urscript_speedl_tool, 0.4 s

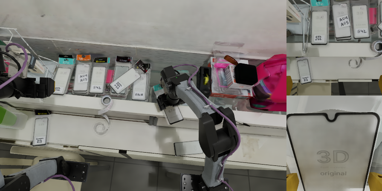R 143 858 282, 1 100 -2, 95 0 32, 74. L -360 571 260, 3 87 49, 100 1 -9, 93. Camera 879, 1 93 36, 100 -1 0

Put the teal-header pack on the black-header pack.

speedl(in_tool([-0.038, 0.013, -0.114, 0.01, -0.01, 0.68]), a=5) # right
rq_move(72) # right
speedl(in_tool([0.000, 0.000, 0.000, 0.00, 0.00, 0.00]), a=5) # left
rq_move(0) # left
